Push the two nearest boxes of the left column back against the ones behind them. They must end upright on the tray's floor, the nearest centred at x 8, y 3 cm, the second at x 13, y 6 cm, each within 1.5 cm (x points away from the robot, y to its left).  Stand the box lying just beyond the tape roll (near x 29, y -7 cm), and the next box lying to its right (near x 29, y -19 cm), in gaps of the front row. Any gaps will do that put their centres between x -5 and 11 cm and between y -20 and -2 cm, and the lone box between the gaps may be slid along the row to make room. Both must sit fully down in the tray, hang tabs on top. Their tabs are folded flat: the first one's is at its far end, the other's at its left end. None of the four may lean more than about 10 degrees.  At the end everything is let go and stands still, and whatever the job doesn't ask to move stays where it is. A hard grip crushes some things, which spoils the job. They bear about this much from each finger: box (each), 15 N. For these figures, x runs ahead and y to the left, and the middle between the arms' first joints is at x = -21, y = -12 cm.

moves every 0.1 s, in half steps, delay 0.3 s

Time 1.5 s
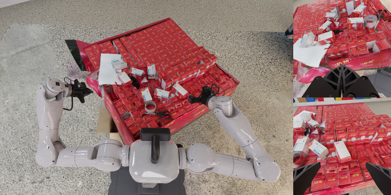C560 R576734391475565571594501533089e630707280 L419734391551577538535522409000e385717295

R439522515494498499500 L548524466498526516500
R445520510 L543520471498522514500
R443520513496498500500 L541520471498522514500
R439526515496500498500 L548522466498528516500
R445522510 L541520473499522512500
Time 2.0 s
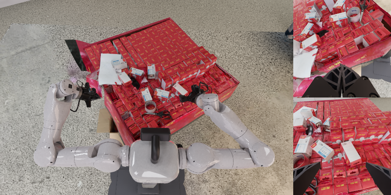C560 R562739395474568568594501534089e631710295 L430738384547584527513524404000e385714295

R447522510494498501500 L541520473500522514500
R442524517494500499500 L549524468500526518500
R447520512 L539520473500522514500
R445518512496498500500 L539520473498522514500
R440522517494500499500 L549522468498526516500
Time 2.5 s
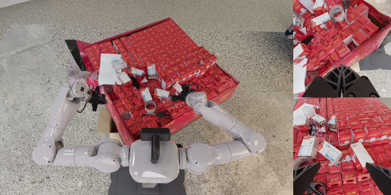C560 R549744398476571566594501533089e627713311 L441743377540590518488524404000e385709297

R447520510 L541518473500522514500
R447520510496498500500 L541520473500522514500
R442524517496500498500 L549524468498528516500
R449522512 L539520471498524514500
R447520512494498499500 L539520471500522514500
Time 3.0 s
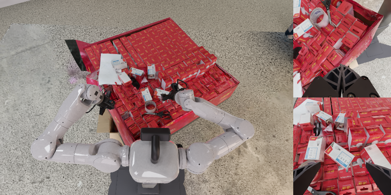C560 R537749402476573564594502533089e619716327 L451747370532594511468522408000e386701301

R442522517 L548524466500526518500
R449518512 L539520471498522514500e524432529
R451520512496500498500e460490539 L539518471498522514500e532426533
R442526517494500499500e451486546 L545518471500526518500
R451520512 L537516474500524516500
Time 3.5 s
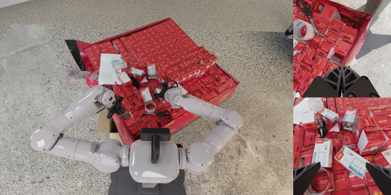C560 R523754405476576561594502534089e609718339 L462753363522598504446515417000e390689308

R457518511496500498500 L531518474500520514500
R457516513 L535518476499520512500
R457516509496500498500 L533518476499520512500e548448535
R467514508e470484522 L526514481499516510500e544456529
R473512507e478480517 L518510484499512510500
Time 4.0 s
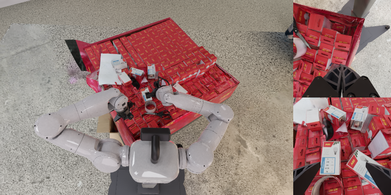C560 R511759409477578558594502534089e600717347 L472757357510600501430508429000e398675316

R481510506498498498500 L517508488499510506500
R484508504 L513508488499508506500
R486506504 L511506491500506504500
R486506502 L511506493500506504500
R488506503e489484507 L509504493500506502500
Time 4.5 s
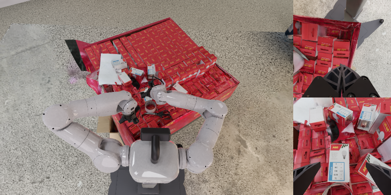C560 R505761411478580556594502534089e594715351 L477759353503600500423502436000e407667323

R488506501e489482507 L509504493500504502500
R490504503498500498500 L509504493498504502500
R492504501 L507504493
R496502502 L504502498
hold
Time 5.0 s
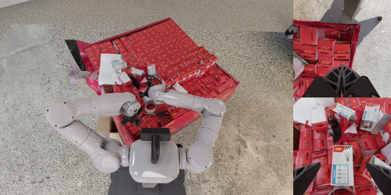C560 R502762411478580556594503534089e592713352 L479760352500600500420500440000e410665325

hold
hold
R498514504500500500495 L509520491502500502508
R497524510500502500495 L518540480504502504500
R500536514498502502495 L520556463503504506500
R498538516498500502495 L522560461503502506500
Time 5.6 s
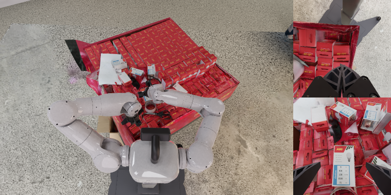C560 R501763412478580556594502534088e590714353 L481761352500600501421501439000e412665327

R501528512498502500495 L514546468
R497526512498502500495 L511550471503504506500
R494530517500500502495 L515560474507502505500
R497526510500500500495 L509544473501502506500
R497524510498500500495 L502548482501502506500
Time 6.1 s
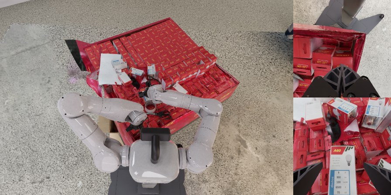C560 R501770416477580555594504533079e589717353 L486774346497600506420501440000e422665337

R492526517500500500495 L503564494507502507500
R497522510500502498495 L499548488503502506500
R495518507498500500495 L497548490503502506500
R495518511500500500495 L496562500509500507500e565528541
R499516508500502500495 L495548493505502507500e560514527
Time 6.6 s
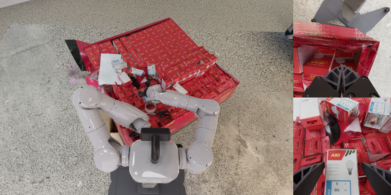C560 R500776419478580555594503533071e587719354 L487787342492599510420500440000e433670348

R498508500498500500495 L488532499503502508500
R498500500500500500495 L487532514504500504500
R498500500500500500495 L481524524
R500500500500500500495 L475510529e508472485
R500500500500500500495 L474500539e506462479
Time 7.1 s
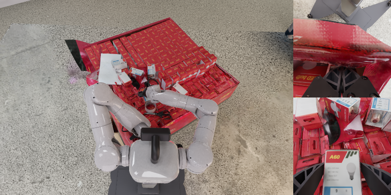C560 R499779421478581555594504533063e585720354 L486797344488598517420501441000e442673353

R500500500500500500495 L471496546
R500500500500500500495 L473496541
R500500500500500500495 L472496539
R500500500500500500495 L474498539
R500500500500500500508 L476498535
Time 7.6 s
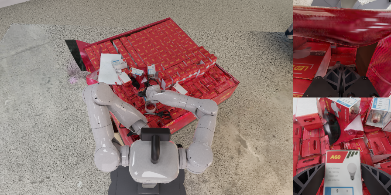C560 R499779421478580555594504533058e585720354 L480799352488598516419500441000e442670351

L481498526
L486496520
L497482506
L504466496
R500490502 L507444493496500496500
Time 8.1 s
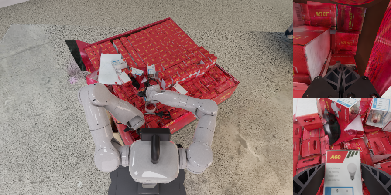C560 R499779421478580555594504533058e585720355 L476799358488598516419500441000e439667347

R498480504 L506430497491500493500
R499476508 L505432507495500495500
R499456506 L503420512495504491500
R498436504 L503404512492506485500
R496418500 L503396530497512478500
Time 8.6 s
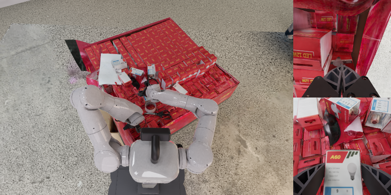C560 R499776421478581555594504533058e585718355 L477786357490599511420499441000e432661338

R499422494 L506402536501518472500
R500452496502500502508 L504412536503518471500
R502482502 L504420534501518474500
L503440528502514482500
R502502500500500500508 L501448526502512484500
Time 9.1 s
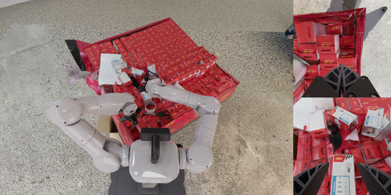C560 R499760421477580555594504533056e585713355 L478764360511599504412511453000e416658321

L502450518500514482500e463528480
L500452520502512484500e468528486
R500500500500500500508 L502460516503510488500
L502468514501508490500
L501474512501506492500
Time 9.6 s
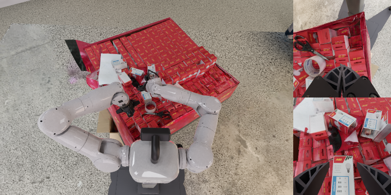C560 R499761421477580555594504533054e586712355 L479751365527596501410526465000e406663314

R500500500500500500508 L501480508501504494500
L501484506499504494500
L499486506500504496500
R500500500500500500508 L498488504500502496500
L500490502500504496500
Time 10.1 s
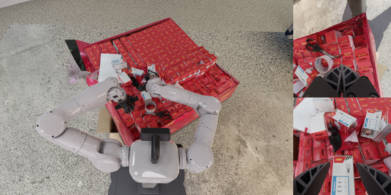C560 R499761421477580555594504533052e586712355 L480745367534594499410532471000e403666313

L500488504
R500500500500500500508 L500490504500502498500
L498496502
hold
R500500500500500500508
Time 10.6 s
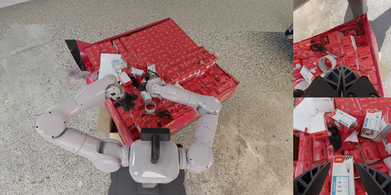C560 R499761421477580555594504533050e586712355 L480742369536593498410535473000e402666313

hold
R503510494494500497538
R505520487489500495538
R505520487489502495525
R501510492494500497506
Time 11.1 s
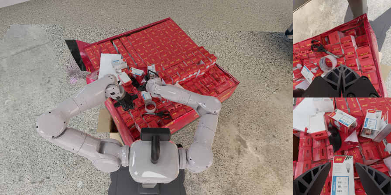C560 R499761420478581554594504533062e586712355 L480742369537593498410535473000e402666313

R499508494496500496500
R499510494494500497500
R499510494494500499500
R502508496496500498500
R501510494496500496500
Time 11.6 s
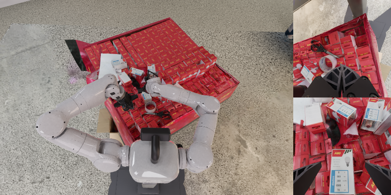C560 R500765418481586548595504532086e584712356 L480742369537593498410535473000e402666313

R501512492494500497500
R499508494
R500504498e498488500
Re498488500
hold
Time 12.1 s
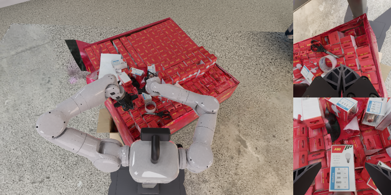C560 R501767416482588545595504531086e584712356 L480742369537593498410535473000e402666313

hold
hold
R497510506498500500495
R495522513498500502495
R494534515498500502495
R494538515496500502495
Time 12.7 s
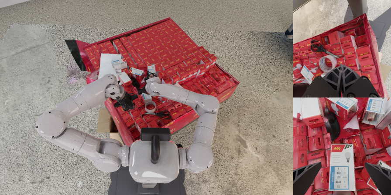C560 R501768417482588544595504531085e583711356 L480742369537593498410535473000e402666313

R492538515498500500495
R494536515500500498495
R493532511500498500495
R495528511498500500495
R498518504498500500495
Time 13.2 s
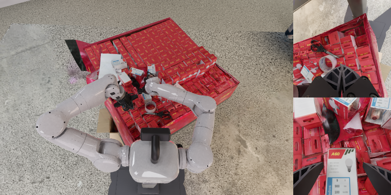C560 R499776421481588543595505531076e581715357 L480742369537593498410535473000e402666313

R496506500500500500495
R500502498500500500495
R500502498500500498495
R500502498500500498495
R498500498500498500495
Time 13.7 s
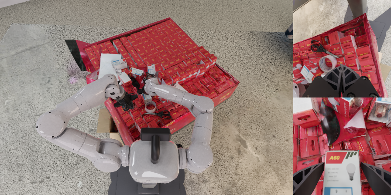C560 R498779423481588543595506531068e579717357 L480742369537593498410535473000e402666313

R500500500500500500495
R502500500500500500495
R502500502500500500495
R500500500500500500495
R500500500500500500495
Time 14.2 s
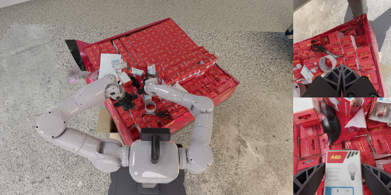C560 R498780422481588543595506531060e579717357 L480742369537593498410535473000e402666313

R500500500500500500495
R500500500500500500495
R500500500500500500508
R500488504
R499476506
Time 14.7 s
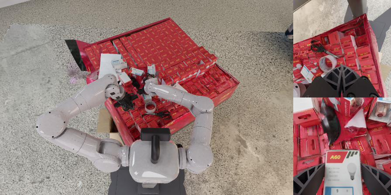C560 R498780422481588543595506531058e579716357 L480742369537593498410535473000e402666313

R499450508
R495430505
R496420500
R497420494
R497452494
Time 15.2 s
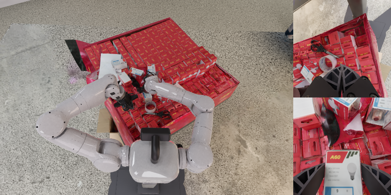C560 R499771423481589542595505531058e579713357 L480742369537593498410535473000e402666313

R498482500
hold
hold
R499498492505492505500 L502500504500502498540
R498496482510484513500 L505498505502502496540
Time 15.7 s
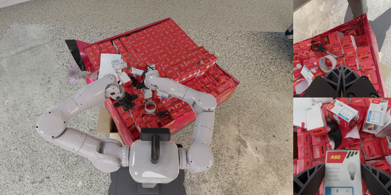C560 R498761422481588543595506531058e580708357 L480742369537593498410535473000e402666313

R499492474512476519500 L507498509502502496540
R499492470513474523500 L509496511500504496540
R500492468515474522500 L510498513500504496528
R502492468515472522500 L509498511502504496513
R500490466515472522500e562512461 L507498511502504496500
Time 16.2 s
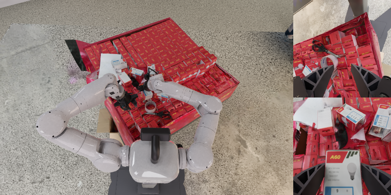C560 R497760418463581546588513546058e590712353 L480742370539592497410537475060e402667314

R502492468515474522500e558508459 L510498513502504496500
R502494468514474520500 L510498513500504496500
R504496469512474521500 L509498511500504496500
R502494470513472523500 L509498511500504496500
R502494470515474522500 L509498511502504496500
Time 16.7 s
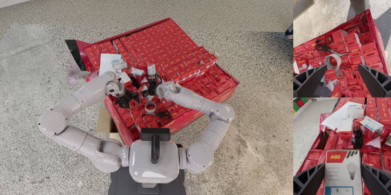C560 R496757410437564544569521569058e605717343 L482741373542591497411540479072e403667316

R502496470514474520500 L508498513502502496500
R502496466512472521500 L507498511502504496500
R502496470513474523500 L509498511500504496500
R505496473515476522500 L509498511499504494500
R503496471514474520500 L509498511499504494500
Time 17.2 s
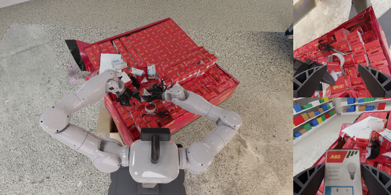C560 R495754401415543531543522588058e613720335 L484741376545589496412543482072e404667319

R503496471514474520500 L510498513502504496500
R503496473514474520500 L510498513
R503498473512474521500 L509498511500504496500e498516514
R499496472512474521500 L509496511499504494500e494520515
R497496470515474522500 L507498511499504494500
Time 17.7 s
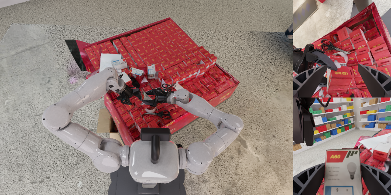C560 R495752393403521513516515598058e614724332 L486740379548588495413546485072e405668322

R497492472514474520500 L507500509
R495490474512476519500 L507500509502502498500
R488478483510484513500 L507498505
R485476492505492507500 L504498502
R485472494503494506500 Le493514505
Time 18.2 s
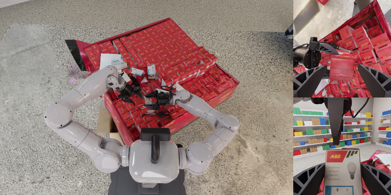C560 R495750385400502490490503600058e612728334 L487740382550586493414549487072e405671325

R491482495 Le491516505
R492486497
R492486499
R492484499
R492484499
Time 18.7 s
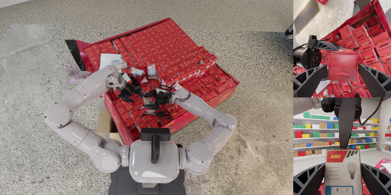C560 R493746383401499486486501599058e610729336 L487740382550586493414549488072e404672325

R492486497
R490486499 Le492514503
R492488499 Le493516505
R494490499
R496494498
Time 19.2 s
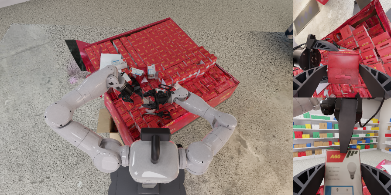C560 R491743383401499486486501599058e610728336 L487740382550586494414549488072e404673325

R498494498
R498496498
R498496500
hold
hold
hold
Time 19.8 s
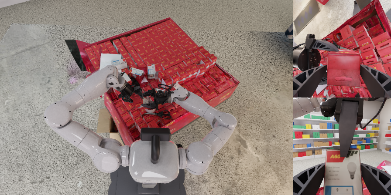C560 R491742383401499486486500599058e610728336 L488740382551586494414550488072e404674326

hold
L500500500500500500495
L500500500500500500495
L500500500500500500494
L500500500500500500494
L500500500500500500494
L500500500500500500494
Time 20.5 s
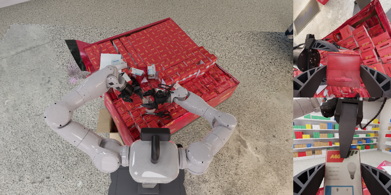C560 R491742383401499486486500599058e609728337 L488740382551586493414550488067e403674326

L500500500500500500494
L500500500500500498494
L502498500500500498494
L502498500500500498494
L502498500500500500495
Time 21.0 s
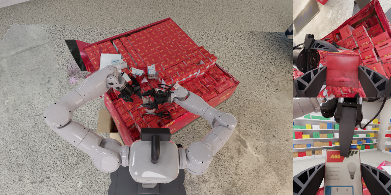C560 R491742383401499486486500599058e609728337 L487740382550586494414549488057e403674326

L502498500500500500495
L502498500500500500507
hold
hold
hold
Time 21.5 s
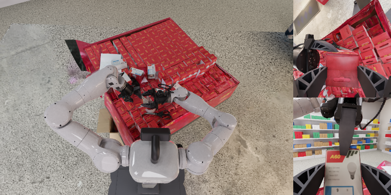C560 R491742383401499486486500599058e610728336 L487740382550586493414549488057e403674326

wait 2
R529500503500500500524
R559502507500500500524
R568502516500502500515 L496502500
R545504521501506490500 L505512477493494511500
R523506522500506480500 L513520452486486520500
